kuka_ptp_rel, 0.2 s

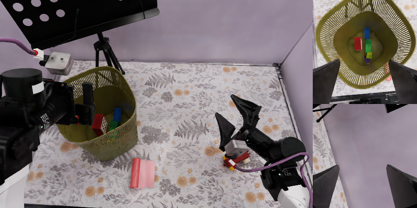R joints 10 65 36 40 -41 -61, 349 -146 305, 60 79 12, 22 -31 93, 86. L joints -6 82 121 -77 0 0, 305 271 392, 78 -9 -62, -11 -99 0, 87. Camera 45 48 873, 48 2 -87, 3 -100 -1

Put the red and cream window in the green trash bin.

R: GRIP(86.7)
L: PTP_REL {A1 0.00, A2 0.03, A3 0.09, A4 -0.07, A5 0.00, A6 0.00}
L: GRIP(87.1)
